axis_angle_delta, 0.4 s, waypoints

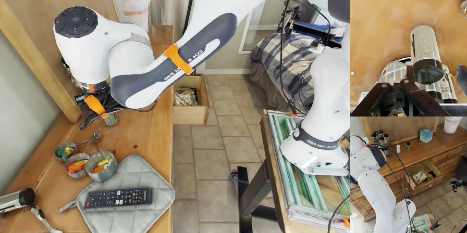R 737 115 112, 35 -34 -87, 71 70 1, 55. Camera 384 500 485, 18 -70 -69, -97 -23 -2

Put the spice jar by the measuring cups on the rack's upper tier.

position: 0.2 -0.3 0.4; rotation: -0.72 -0.04 -0.69 1.7; gripper: 5.5
